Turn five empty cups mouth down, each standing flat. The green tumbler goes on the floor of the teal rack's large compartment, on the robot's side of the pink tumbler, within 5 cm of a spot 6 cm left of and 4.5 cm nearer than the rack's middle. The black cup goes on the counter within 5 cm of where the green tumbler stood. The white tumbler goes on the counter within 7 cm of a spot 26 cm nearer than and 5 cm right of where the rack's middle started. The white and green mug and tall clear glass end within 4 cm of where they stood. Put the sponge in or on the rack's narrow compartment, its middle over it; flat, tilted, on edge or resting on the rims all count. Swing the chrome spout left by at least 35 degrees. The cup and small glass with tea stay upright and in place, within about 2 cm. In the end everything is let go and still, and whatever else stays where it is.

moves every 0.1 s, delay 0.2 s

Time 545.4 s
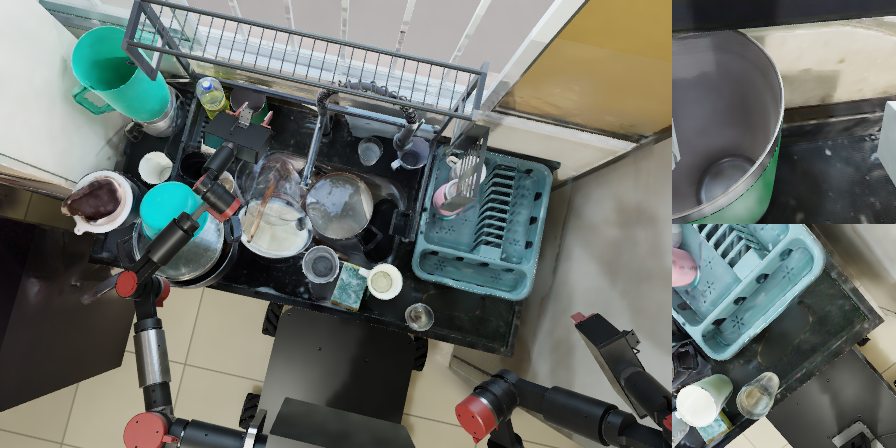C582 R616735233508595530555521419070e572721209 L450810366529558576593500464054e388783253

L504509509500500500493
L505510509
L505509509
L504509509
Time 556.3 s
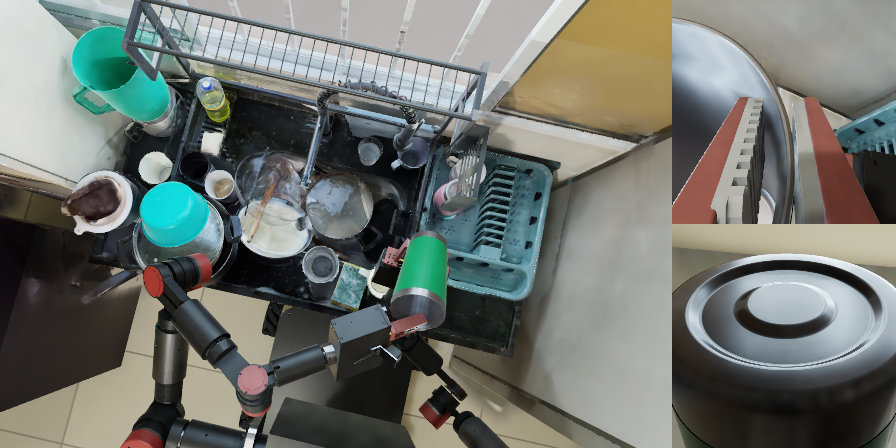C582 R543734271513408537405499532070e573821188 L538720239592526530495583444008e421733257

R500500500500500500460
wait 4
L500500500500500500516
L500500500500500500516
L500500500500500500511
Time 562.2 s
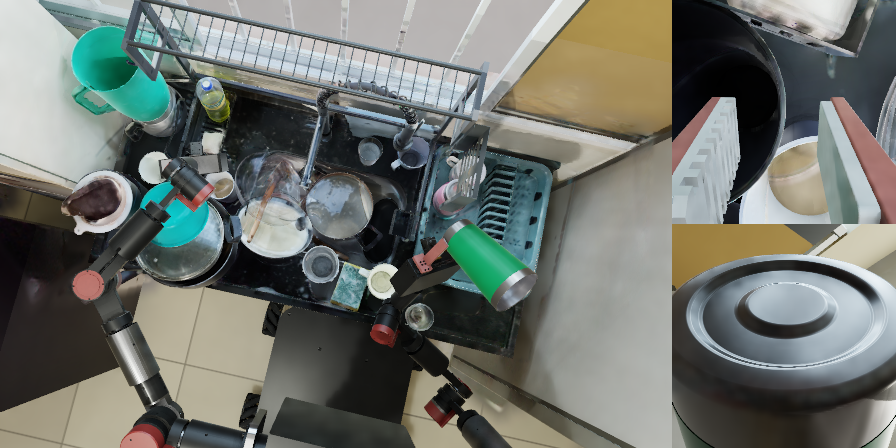C582 R562740278537421549421446472070e576822188 L416818332496596527599501512023e379751254

R544537515503481538490e499504494
R538542514504482539490e499504494
R533545512505483540490e499504494
R527547510507484541490e499504494
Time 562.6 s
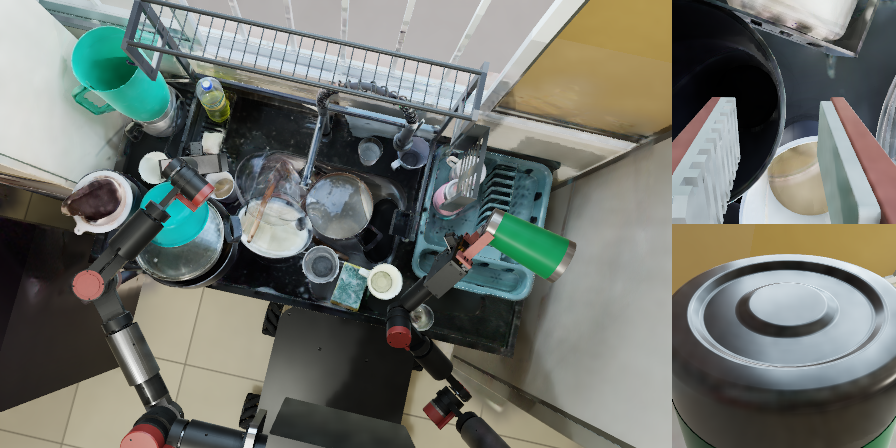C582 R582755284559447561472416454070e576823186 L416818332496596527599501512023e379751254

R519548509507486542490e499503494
R512546507507488541490e498503495
R506544505508490541490e499503494
R500541503508492538490e499503495
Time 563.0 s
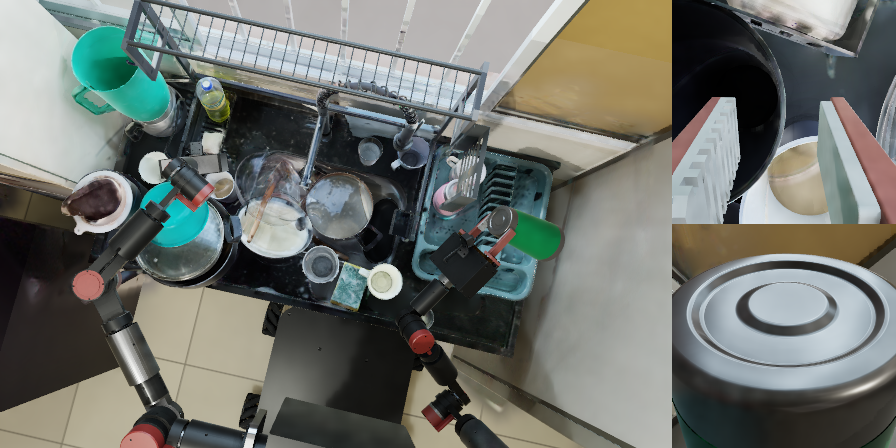C582 R593776289567481572537425446070e575825184 L416818332496596527599501512023e379751254

R496535501507493535490e499503494
R493530500506494533490e499503495
R490525500505495529490e499502496
R490520499504497524490e499502497
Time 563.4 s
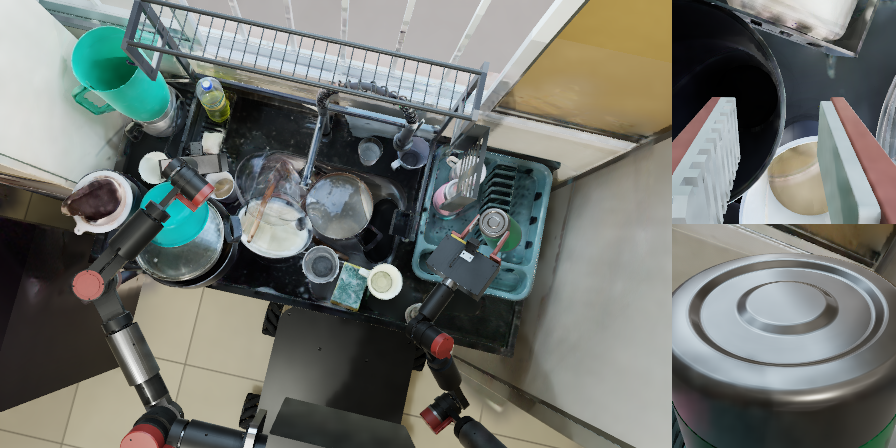C582 R592792290561510579576465446070e575826181 L416818332496596527599501512023e379751254

R491515499503498520490e500501497
R493510499503498514490e500501498
R496505499502499508490e500501498
R498502500e500500500
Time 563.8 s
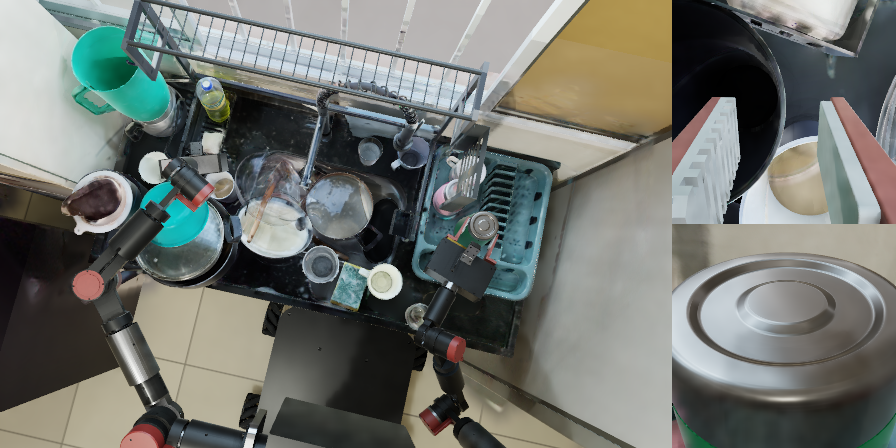C582 R588800289551525582585496448070e575827180 L416818332496596527599501512023e379751254

hold
hold
hold
hold
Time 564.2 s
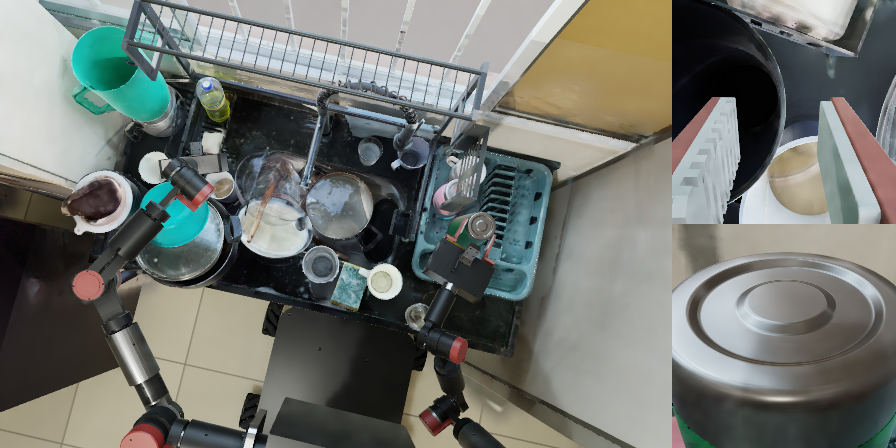C582 R587801289549527583586501449070e575827180 L416818332496596527599501512023e379751254

R498500504
R496500508
R497506506
R499512502
R500514500
R500514500
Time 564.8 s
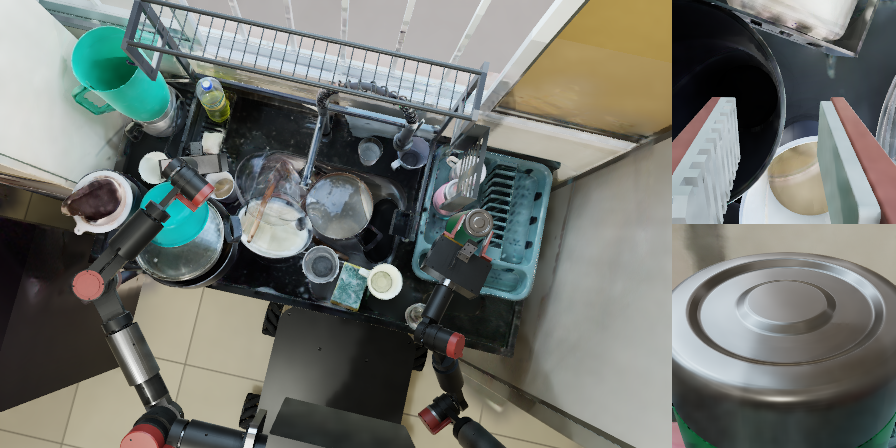C582 R586803291549527583586501449070e574826180 L416818332496596527599500512023e379751254

R500513500
R501510500
R501510500
R500513500
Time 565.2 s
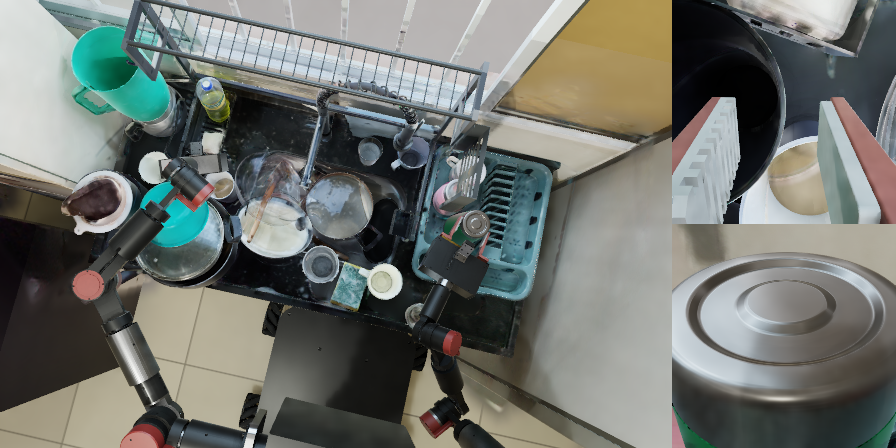C582 R586808291549527583586501449070e576828178 L416818332496596527599500512023e379751254

R500514499
R500514500
R500514500
R500510500
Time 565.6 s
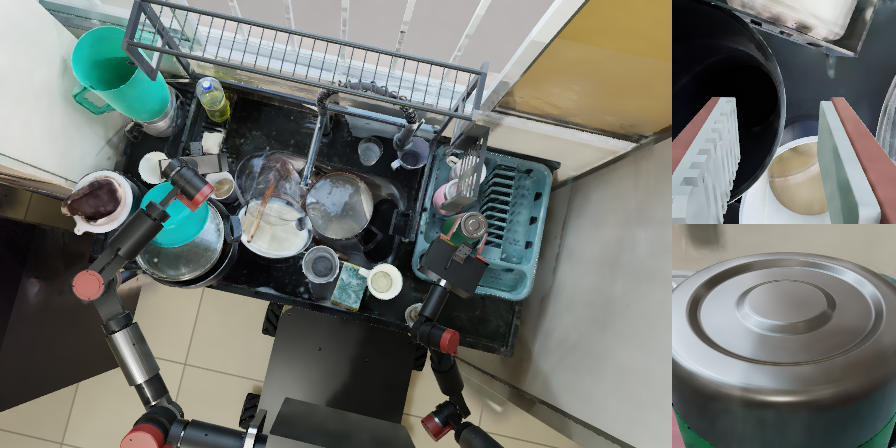C582 R586814291549527583586501449070e577830175 L416818332496596527599500512023e379751254

R500504500
hold
R500501500500500500514
hold
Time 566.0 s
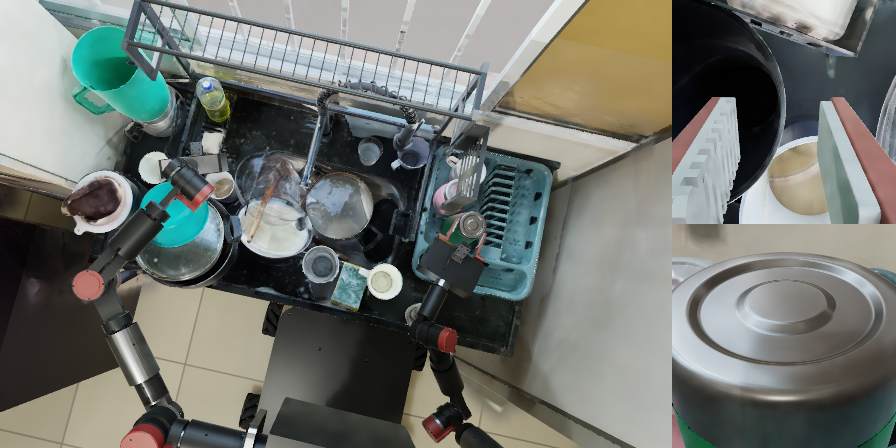C582 R586816291549526583586501449070e577830174 L416818332496596527599500512023e379751254

hold
hold
hold
hold
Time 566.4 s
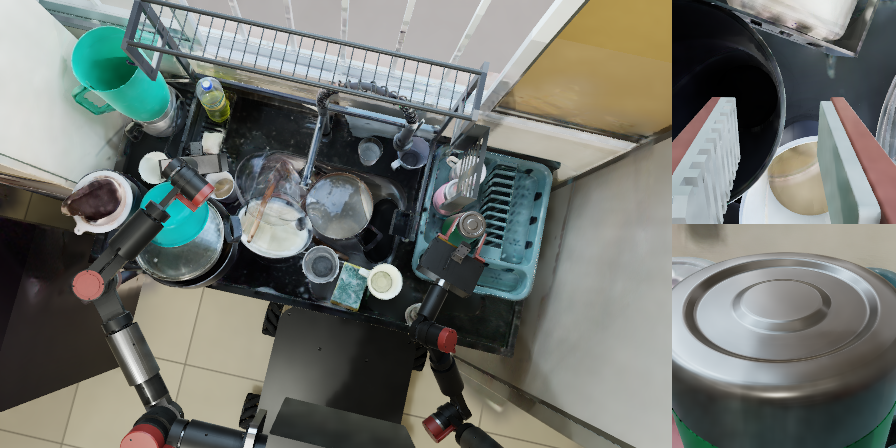C582 R586816291549526583586501449072e577830174 L416818332496596527599500512023e379751254

hold
R495482491
R490464483
R494472491506497497500
R501483501512494493500
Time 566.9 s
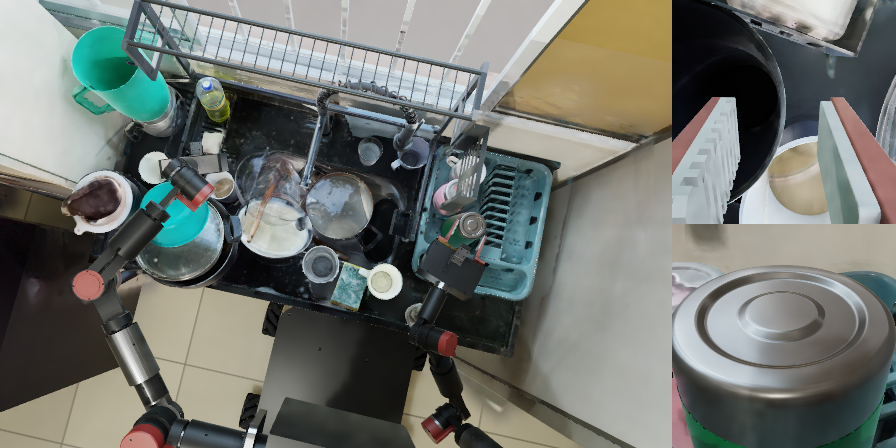C582 R585812289549526583586500449071e578831174 L416818332496596527599500512023e379751254

R505489503512492491500
R505488503512492491500
R503494502507496495500
hold
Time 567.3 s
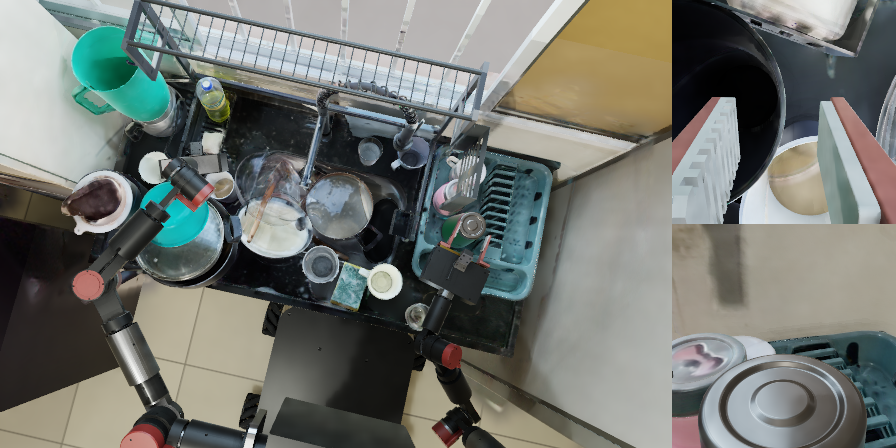C582 R585803289543507590590500457071e584833171 L416818332496596527599500512023e379751254

hold
hold
L501506501
L501511502
L500513502
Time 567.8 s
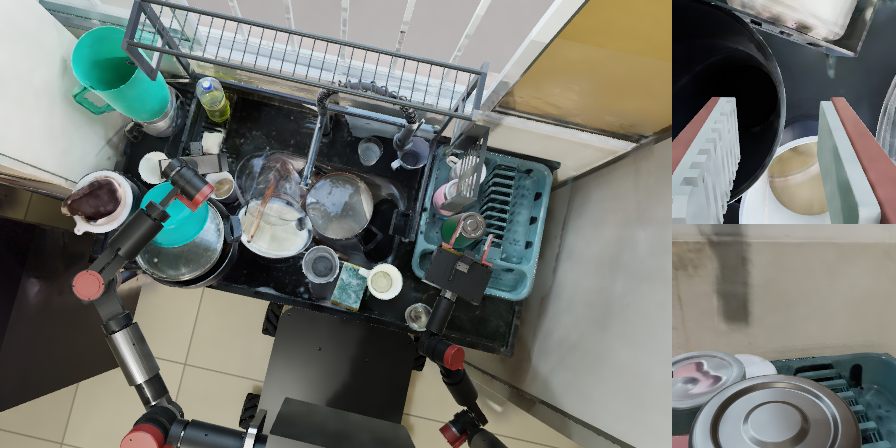C582 R586802289541503591591499459071e589834169 L416818332497596527599500512023e379752254

L500514502
L500514502
L500514501
L499512501
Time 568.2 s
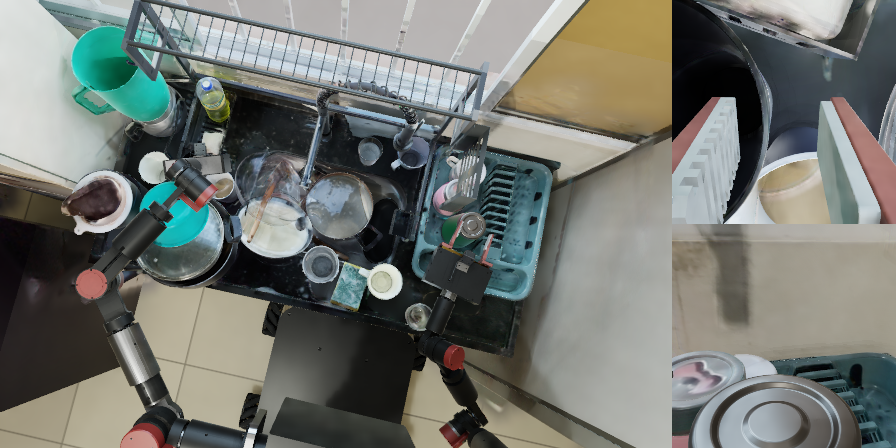C582 R586802289541503591591499459071e589834169 L417824333497596527599500511023e379754254

L499506501
hold
L500500500500500500476
L500500500500500500476
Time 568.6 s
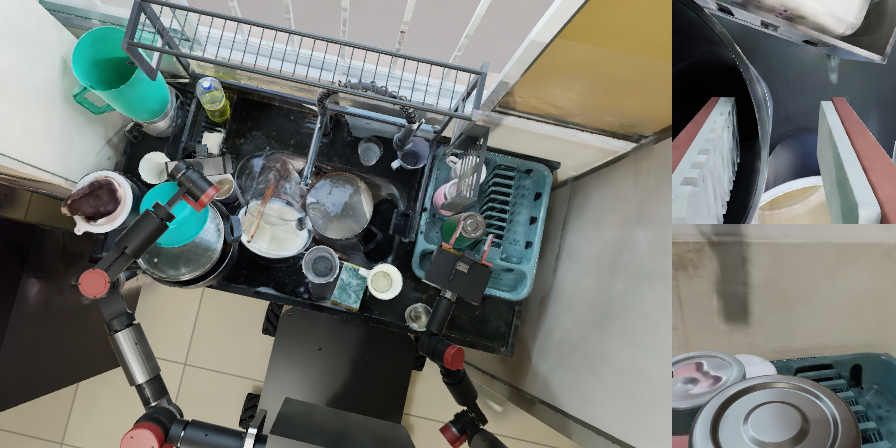C582 R586802289541503591591499459071e589834169 L417827333497596527599500511023e380756254

L500500500500500500486
hold
hold
hold
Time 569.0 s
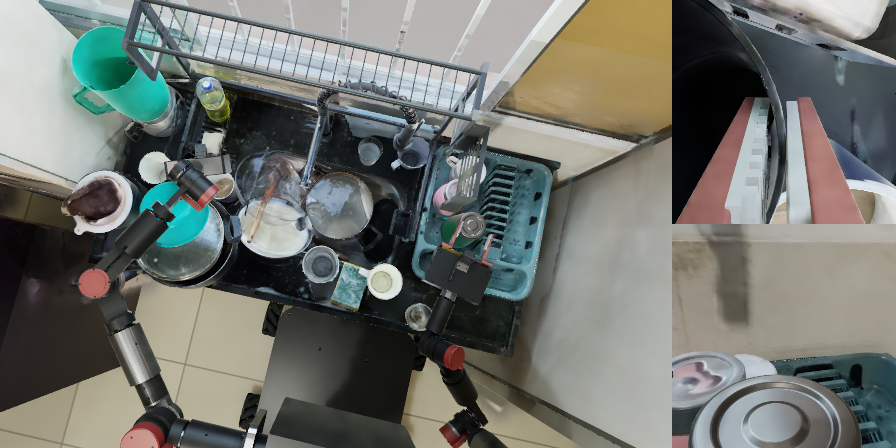C582 R586802289541503591591499459071e589834169 L416828333496596527599501512004e380755254

L499476501
L497452501
L496443502
L496443501
L496443501
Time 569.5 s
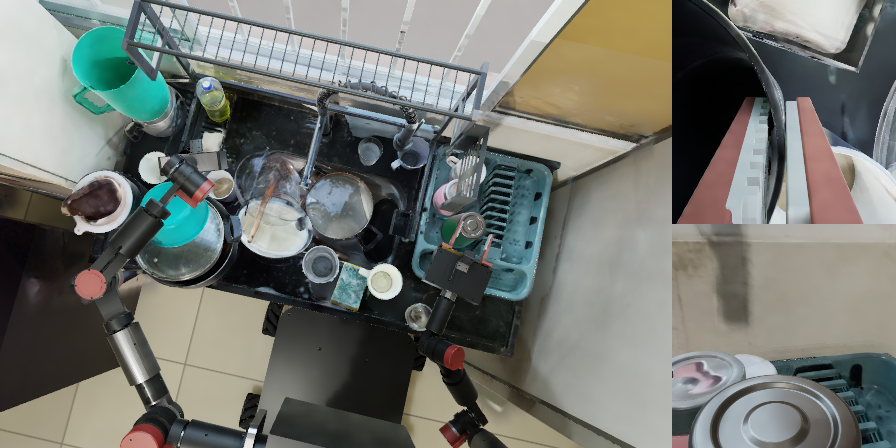C582 R586802289541503591591499459071e589834169 L415815333496596527599501511004e380750254

L496444501
L511453500506499502496
L527460499512498506496
L531464498514499508496
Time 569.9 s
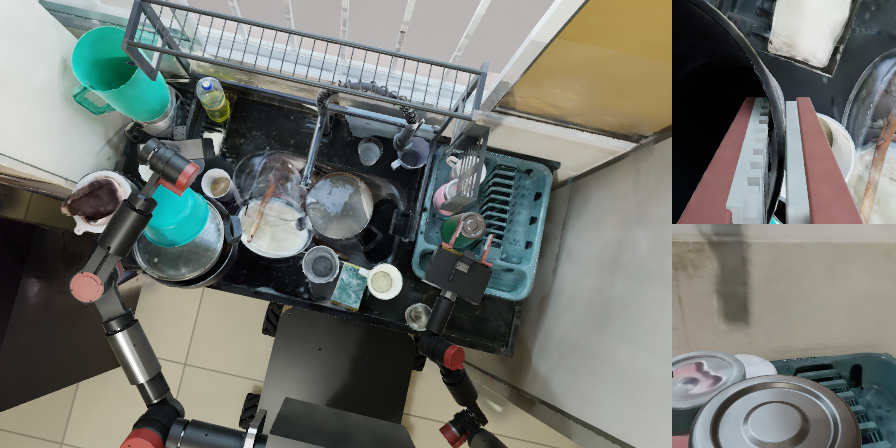C582 R586802289541503591591499459071e589834169 L414792334496596528599501512004e384739254

L530464498514499507496
L531464497514499507496
L530464498514499507496
L517480499508500504497
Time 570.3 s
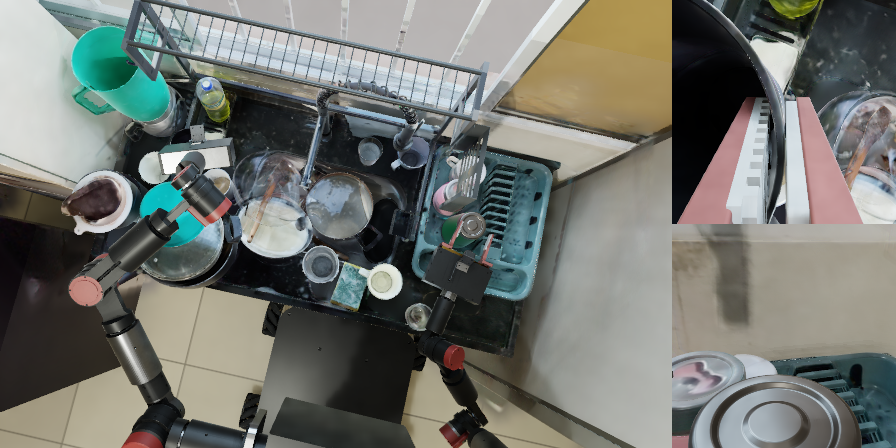C582 R586802289541503591591499459071e589834169 L427776333486587547599508515004e388731253

L503495500
hold
hold
hold
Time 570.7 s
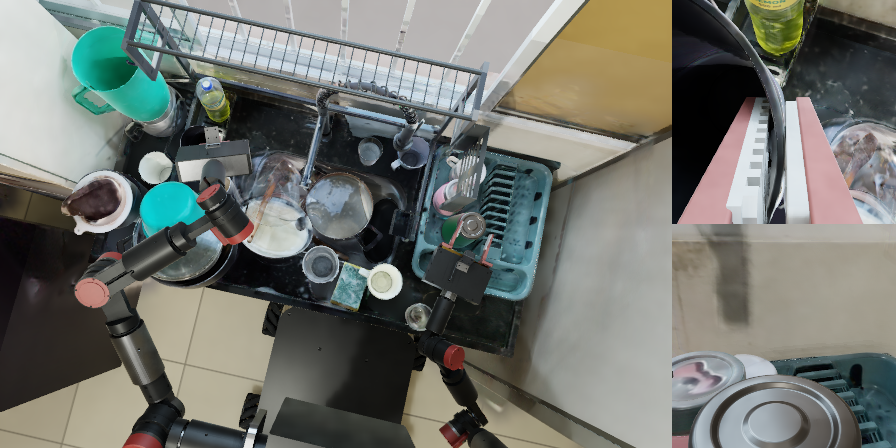C582 R586802289541503591591499459071e589834169 L434768333482581555598511516004e393727253

L512497501502502500497e505500501
L546491502508507500497e520501504
L588484499515513498497e537504507
L625480487520520495497e550508508
L644479468520524491497e557511505
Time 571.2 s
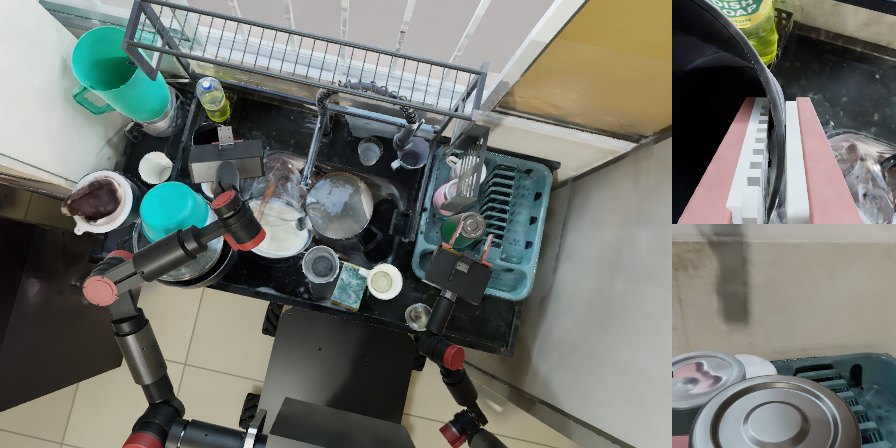C582 R586802289541503591591499459071e589834169 L447765334485576563599510511004e399728254

L649481446517527487497e560514501
L633482433513526486497e553515498
L604485434509521487497e544514495
L561491455504513491497e526509496
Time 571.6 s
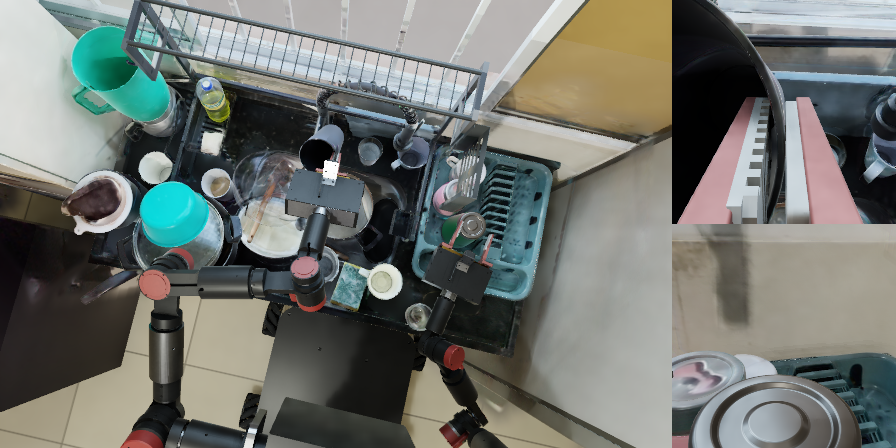C582 R586802289541503591591499459071e589834169 L507756318522555580597496476004e421732256

L522497481501506497497e510504498
L503499497
hold
hold
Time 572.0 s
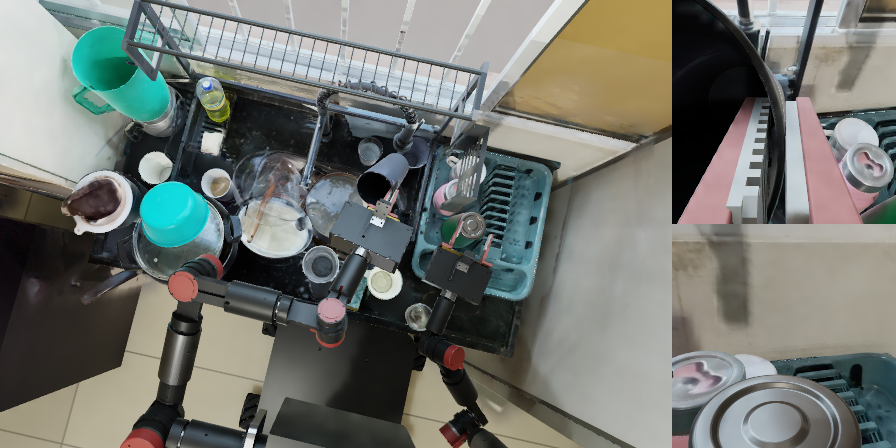C582 R586802289541503591591499459071e589834169 L530753302541547578591488460004e432736255

hold
R495494504502499498500e499499503
R483480516507498492500e497495512
R464464527513495485500e495491522
R445452533517490480500e494487528
R426449533519486476500e492483531
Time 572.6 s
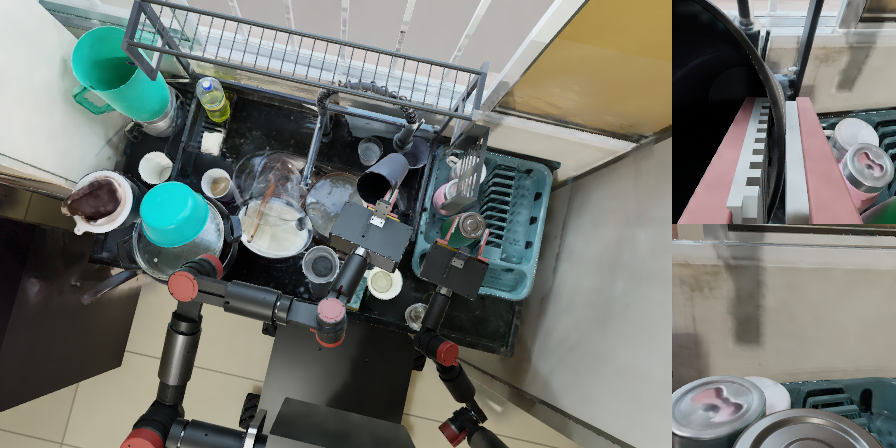C582 R580796293539492592592494461071e588832173 L530753302541547578591488459004e432736255

R416456528517485473500e492481531
R416470521513485474500e492481528
R430481513510487479500e494484521
R457491507505492487500e496490513
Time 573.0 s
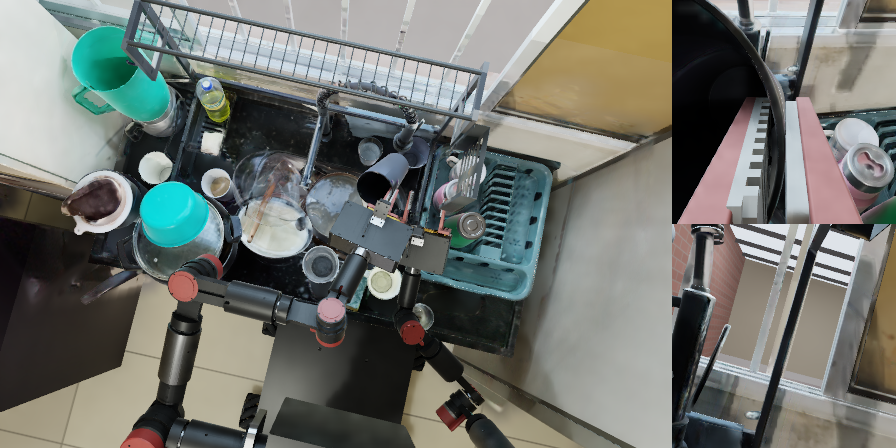C582 R548777306510459591592469476071e585826185 L530753302541547578591488459004e432736255

R484497502502497495500e499496505
R497500500
hold
hold
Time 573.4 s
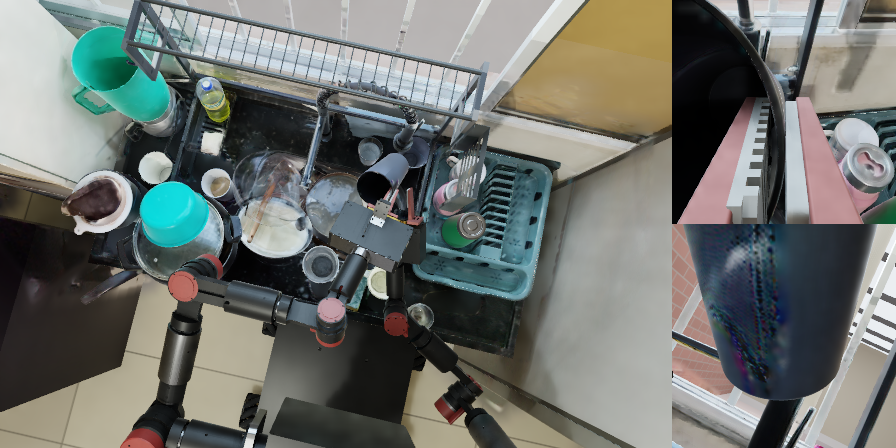C582 R532773308493452588588456483071e583822190 L530753302541547578591488459004e432736255

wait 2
R499496506498501500500
R497492511495502500500
R494484521497501501500
R493477529
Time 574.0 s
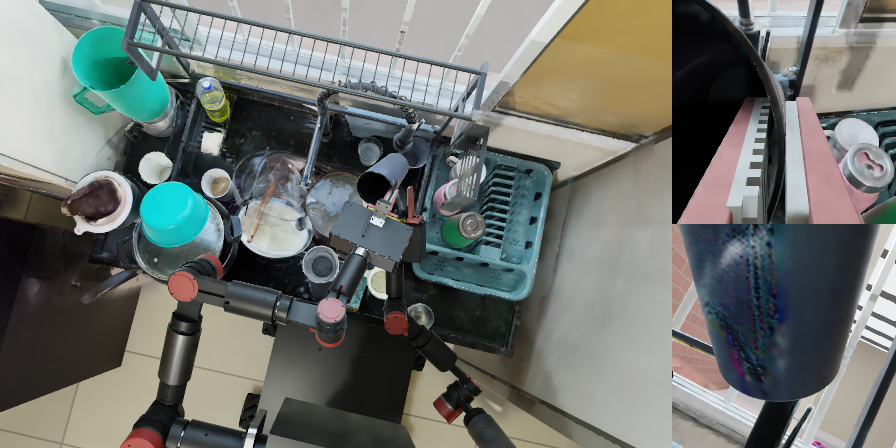C582 R532773310495454589588455482071e581821191 L530753302541547578591488459004e432736255

R496484517
R499494503
R500500500500500500460
R500501500500500500460
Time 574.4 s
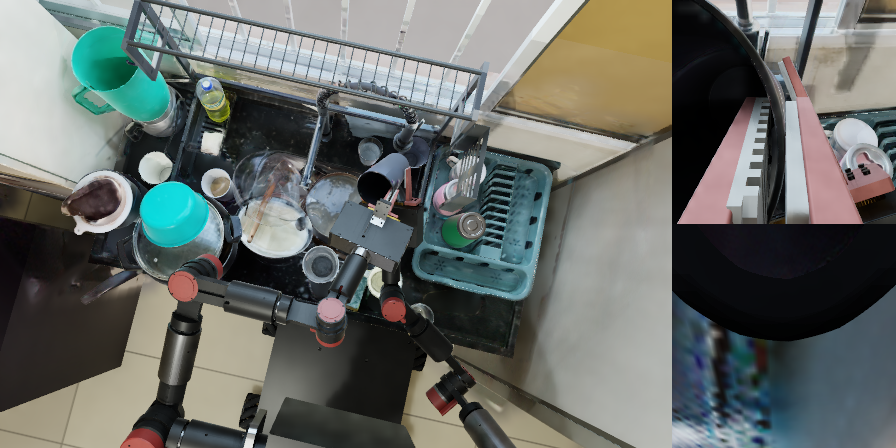C582 R530765318496455589588456482071e577814197 L530753302541547578591488459004e432736255

R500500500500500500460
R500500500500500500460
R500501501500500500460
R500500500
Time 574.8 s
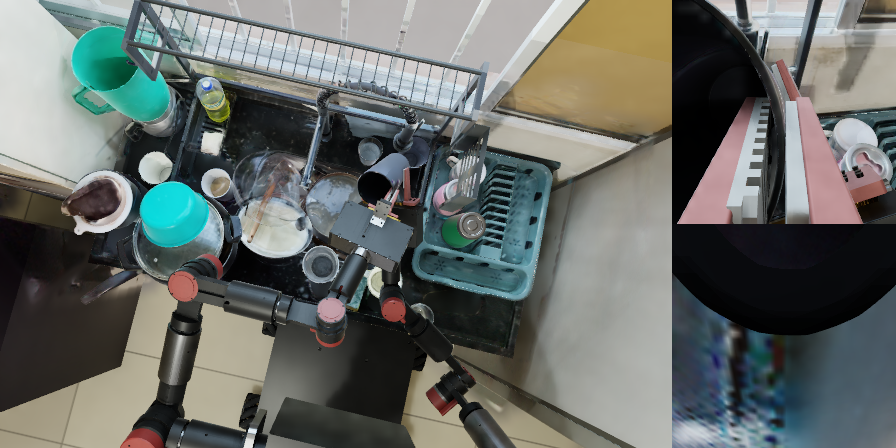C582 R530765318495455589588456482066e577814197 L530753302542547578590488459004e432736255

hold
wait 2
L500500500500500500521
L500500500500500500521
L500500500500500500514
